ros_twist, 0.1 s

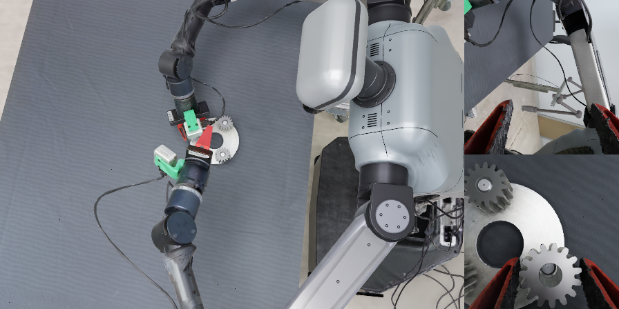R 413 -23 56, -20 46 -87, 92 39 0, 42. L 345 99 368, -14 -92 -37, -9 -36 93, 57. Camera 263 444 1408, 3 -29 -96, -99 -11 0

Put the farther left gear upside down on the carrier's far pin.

right_twist: {linear: {x: -0.003, y: 0.003, z: -0.023}, angular: {x: 0.00, y: 0.00, z: 0.00}}
right_gripper: {position: 0.028}
left_twist: {linear: {x: 0.000, y: 0.000, z: 0.000}, angular: {x: 0.00, y: 0.00, z: 0.00}}
left_gripper: {position: 0.057}
